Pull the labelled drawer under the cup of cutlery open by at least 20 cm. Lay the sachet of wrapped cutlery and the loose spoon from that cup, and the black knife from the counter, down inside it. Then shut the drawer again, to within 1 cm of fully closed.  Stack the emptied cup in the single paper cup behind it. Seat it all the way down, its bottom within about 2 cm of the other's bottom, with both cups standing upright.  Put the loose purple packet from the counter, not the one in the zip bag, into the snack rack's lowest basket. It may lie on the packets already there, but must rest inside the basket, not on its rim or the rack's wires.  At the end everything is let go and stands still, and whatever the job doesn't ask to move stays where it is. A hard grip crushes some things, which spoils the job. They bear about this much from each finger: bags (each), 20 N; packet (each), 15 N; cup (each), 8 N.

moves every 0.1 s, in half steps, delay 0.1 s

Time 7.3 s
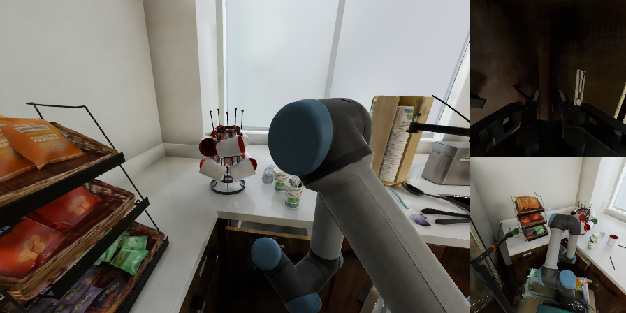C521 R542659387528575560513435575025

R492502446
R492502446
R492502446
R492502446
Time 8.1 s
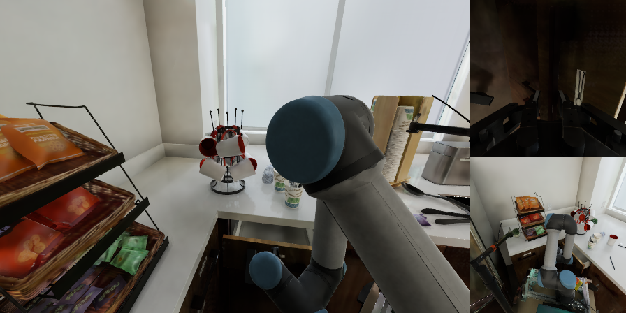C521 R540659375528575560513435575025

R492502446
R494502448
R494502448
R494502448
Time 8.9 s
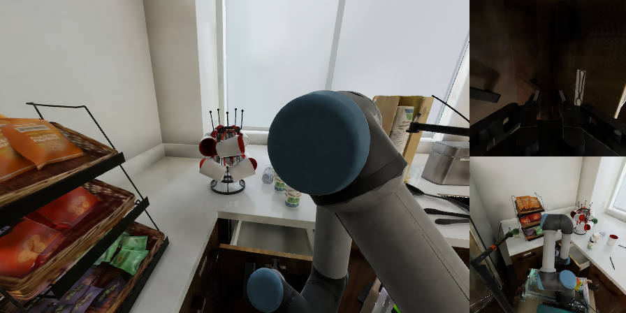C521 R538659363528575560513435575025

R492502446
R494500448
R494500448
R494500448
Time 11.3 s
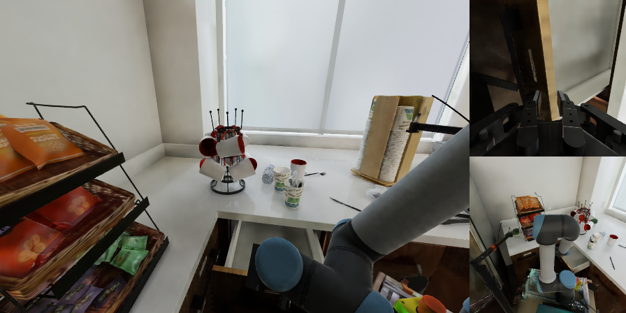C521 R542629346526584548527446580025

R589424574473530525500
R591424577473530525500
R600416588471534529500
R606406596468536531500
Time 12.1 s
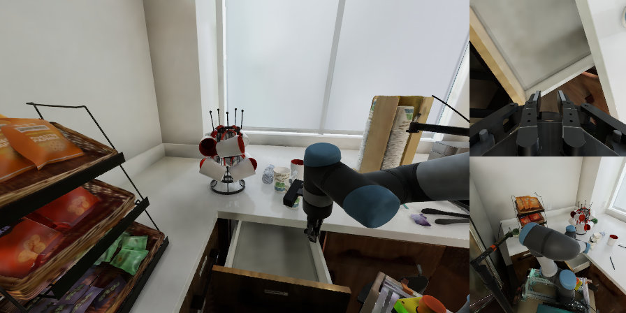C521 R565609366515597519559476577025

R596410590471534529500
R605402599468536531500
R583422578476528525500
R559444553483520517500
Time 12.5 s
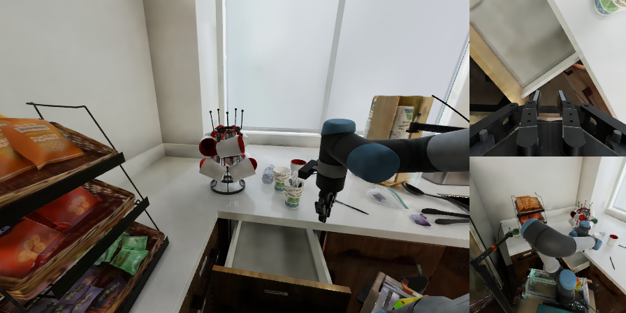C521 R576599377506600506570492571025

R534468529490512510500
R518484514496506505500
R509492508
R504496505
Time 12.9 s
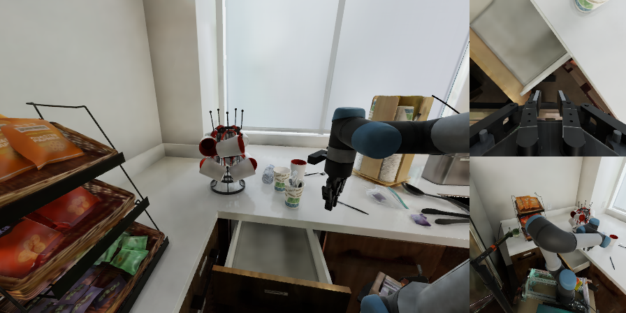C521 R581594382500600500575500566025

R502498503
hold
hold
hold
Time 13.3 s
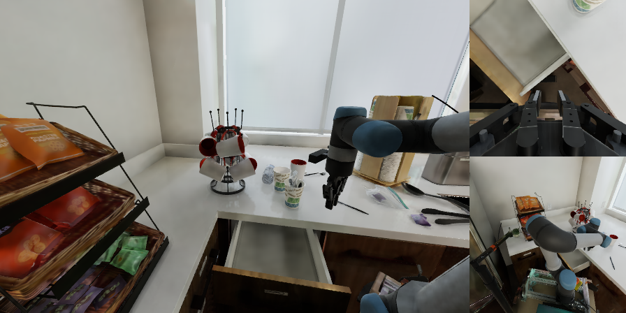C521 R582594382500600500575500566025

hold
R508504514
R534516557
R578536616
R632566676500502500500
R620560653
R660586677
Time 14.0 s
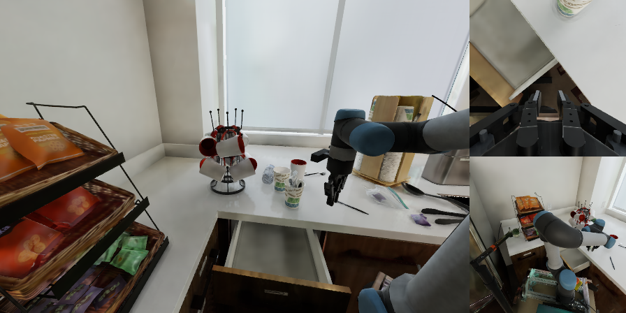C521 R589597394500600500575500566025

R697614683
R664596645
R686616641
R682618619
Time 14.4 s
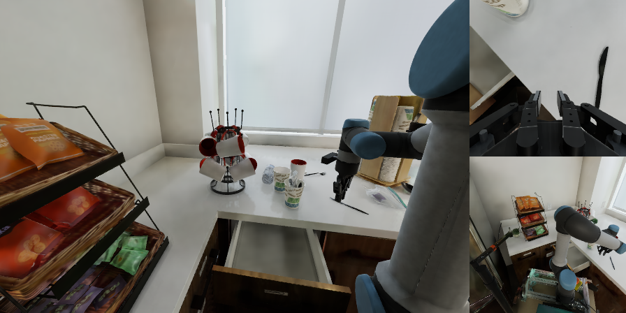C521 R609608414500600500576500565025

R658606597
R616580566
R573550538
R540528520
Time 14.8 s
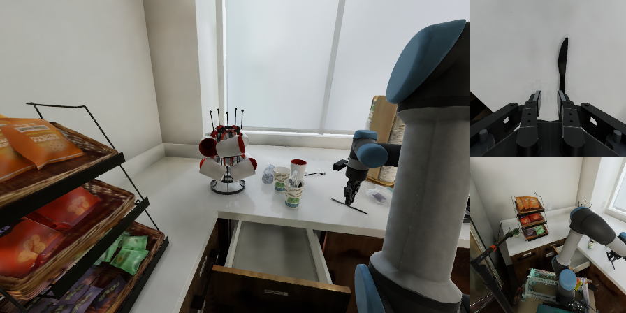C521 R628621426500600500576500565025

R520514510
R509506506
R505502504
hold
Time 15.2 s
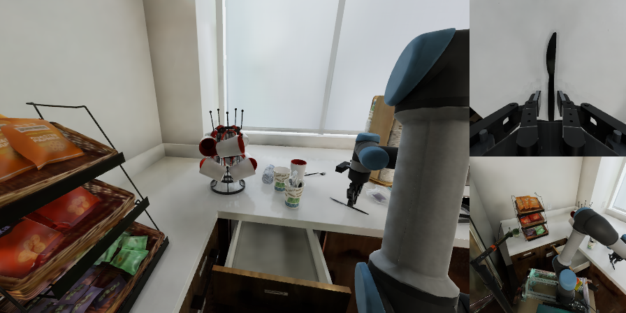C521 R631623428500600500576500565025

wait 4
R499502498
R499504498
R500506500
R500508500
R499508498
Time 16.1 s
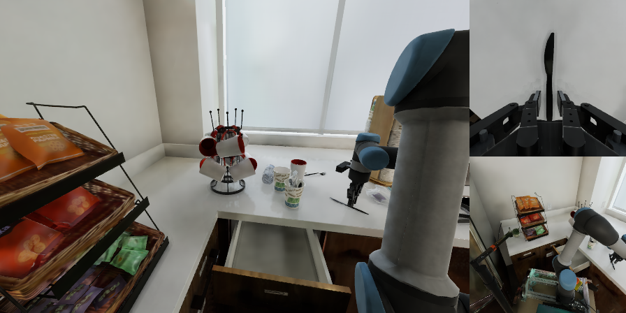C521 R632623429500600500576500565025

R500510497
R500510497
R500512497
R500512497
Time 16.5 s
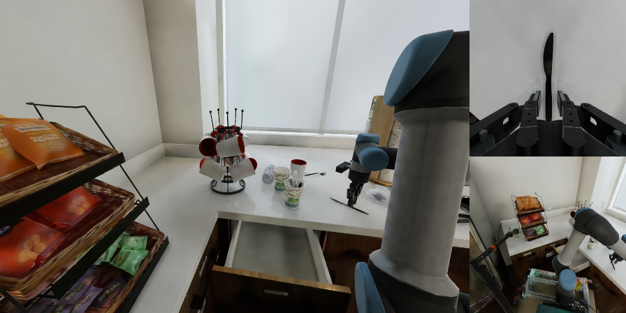C521 R632624429500600501576500565025

R500512497
R500512497
R499512496
R499512496
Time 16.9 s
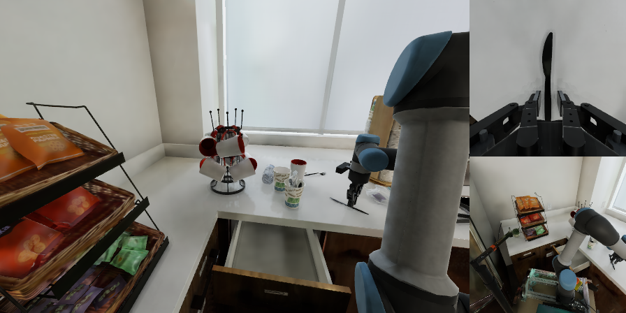C521 R632625429500600501576500565025

R499512496
R499512496
R498512494
R498512494
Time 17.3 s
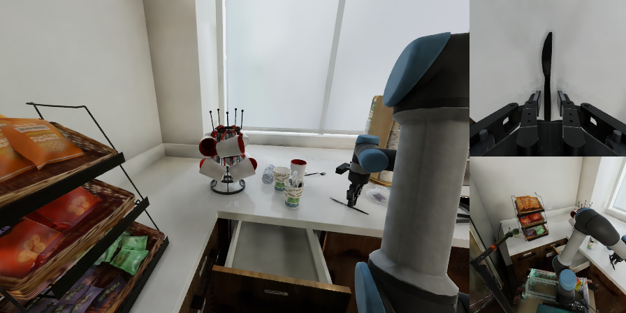C521 R632626429500600501576500565025

R498512494
R498512494
R499512496
R499512496
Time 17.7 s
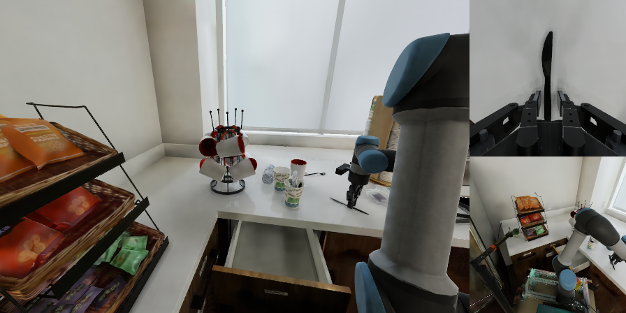C521 R632626429500600501576500565025

R499512496
R496512495
R496512495
R500500500
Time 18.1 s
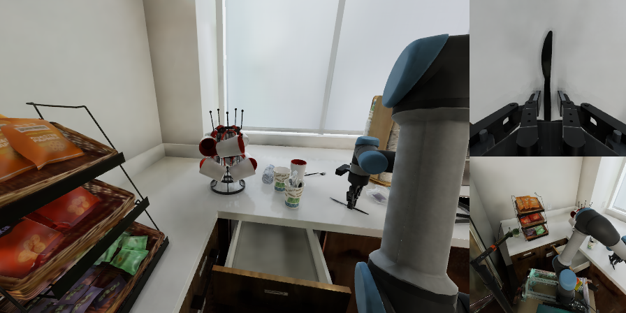C521 R632627429500600501576500565025

hold
R499498498
hold
hold
hold
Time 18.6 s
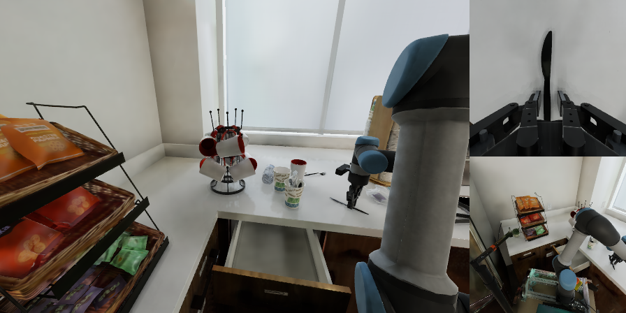C521 R632627429500600500576500565025

R498498497
R496498495
R498498497
R498498497
R498500497
R498500497
R498500497
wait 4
